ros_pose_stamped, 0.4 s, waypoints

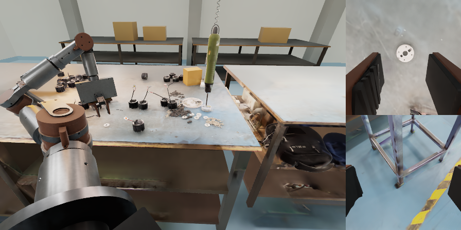R 673 -469 -340, 77 0 -64, 0 -100 0, 72. L 310 736 69, -2 -19 -98, -99 16 -1, 35. Base. Head 49 31. Camera 122 55 437, 57 64 -51, 75 -66 0
right_pose: {position: {x: 0.6730, y: -0.4695, z: -0.3400}, orientation: {x: 0.906, y: -0.002, z: 0.423, w: 0.002}}
right_gripper: {position: 0.0720}
left_pose: {position: {x: 0.3101, y: 0.7357, z: 0.0687}, orientation: {x: 0.646, y: -0.757, z: 0.066, w: 0.070}}
left_gripper: {position: 0.0346}
base: {forward: 0.0000, left: 0.0000, turn_left: 0.000}
head: {pan: 0.849, tilt: 0.549}

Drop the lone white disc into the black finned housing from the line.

right_pose: {position: {x: 0.6729, y: -0.4694, z: -0.3402}, orientation: {x: 0.906, y: -0.002, z: 0.424, w: 0.002}}
left_pose: {position: {x: 0.3116, y: 0.7337, z: 0.0665}, orientation: {x: 0.641, y: -0.762, z: 0.063, w: 0.071}}
left_gripper: {position: 0.0344}
base: {forward: 0.0000, left: 0.0000, turn_left: -0.001}
